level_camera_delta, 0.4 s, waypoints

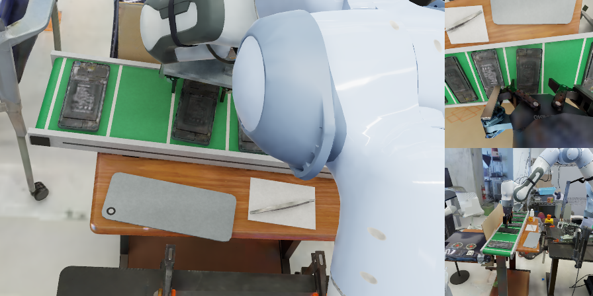R 76 806 666, 0 100 0, -99 0 12, 88. Camera 893, 13 82 56, 99 -15 0

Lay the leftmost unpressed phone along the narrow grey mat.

R503541498500501500500
